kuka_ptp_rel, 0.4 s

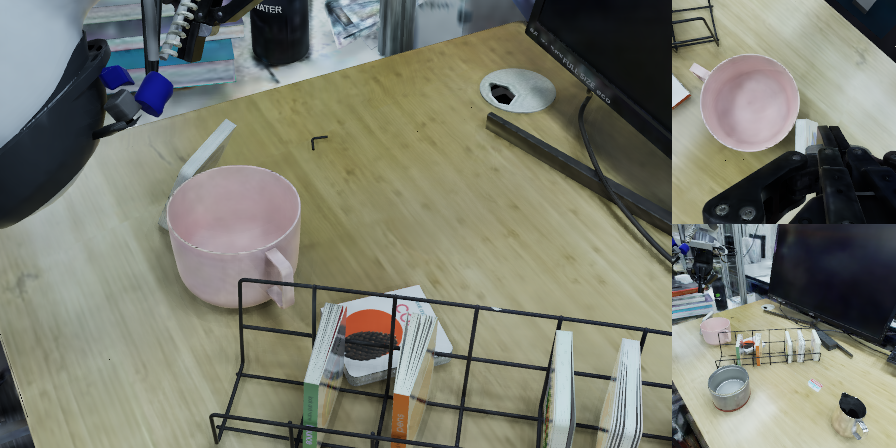R joints 16 64 63 -46 -43 67 12, 477 450 219, -38 -23 -90, -69 71 11, 0. Camera 307 -318 710, 28 69 -67, 93 -37 0

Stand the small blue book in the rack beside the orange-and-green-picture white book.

PTP_REL {A1 -10.55, A2 1.05, A3 3.39, A4 -13.54, A5 2.32, A6 14.12, A7 -0.50}
GRIP(26.4)
